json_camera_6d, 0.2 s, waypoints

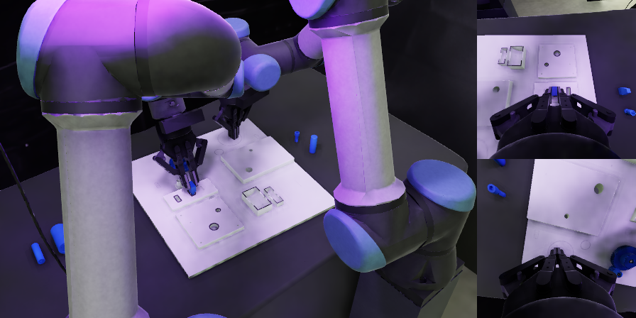R -12 -71 1323, 1 76 65, -69 47 -54, 1. L -111 46 1150, 26 93 27, -85 35 -40, 11. Camera 835, 0 -76 -65
{"right": {"position": [-0.012, -0.071, 1.323], "rotation": [0.719, 0.450, -0.529, -0.695, 0.472, -0.543], "gripper": 0.001}, "left": {"position": [-0.111, 0.046, 1.150], "rotation": [0.461, 0.124, -0.878, -0.850, 0.347, -0.398], "gripper": 0.011}}

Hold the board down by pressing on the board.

{"right": {"position": [-0.012, -0.071, 1.323], "rotation": [0.719, 0.450, -0.529, -0.695, 0.472, -0.543], "gripper": 0.000}, "left": {"position": [-0.111, 0.048, 1.151], "rotation": [0.461, 0.124, -0.879, -0.850, 0.347, -0.397], "gripper": 0.000}}
